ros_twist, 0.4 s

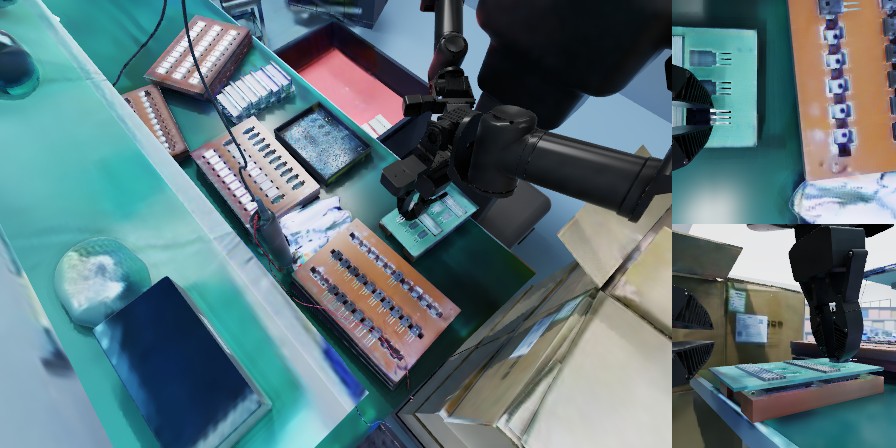R 229 20 76, 66 75 0, 0 0 -100, 9. L 408 24 57, 20 -1 -98, -8 -100 0, 15. Camera 780 220 757, -30 -35 -89, -75 66 -1

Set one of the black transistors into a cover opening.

right_twist: {linear: {x: 0.000, y: 0.000, z: 0.000}, angular: {x: 0.00, y: 0.00, z: 0.00}}
right_gripper: {position: 0.010}
left_twist: {linear: {x: -0.005, y: -0.001, z: -0.009}, angular: {x: 0.00, y: 0.00, z: 0.00}}
left_gripper: {position: 0.000}
